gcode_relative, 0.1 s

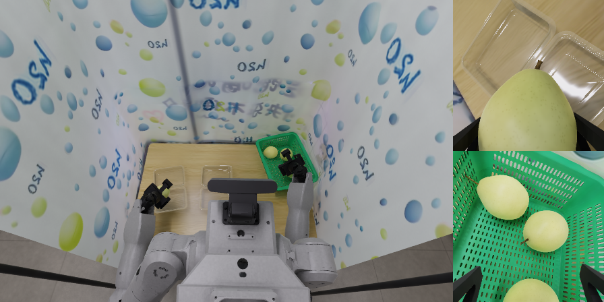R 578 -283 132, 74 14 -66, 44 -84 31, 89. L 359 387 150, 57 -5 -82, -57 -74 -35, 75. Camera -115 30 1343, 53 2 -85, 3 -100 -1

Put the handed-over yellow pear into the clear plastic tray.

T1 G91 G1 X2.1 Y-3.9 Z-3.0 A-0.5 B-0.3 C-0.9 S90.0
T2 G91 G1 X0.1 Y2.6 Z-4.0 A-0.5 B0.6 C2.2 S69.5
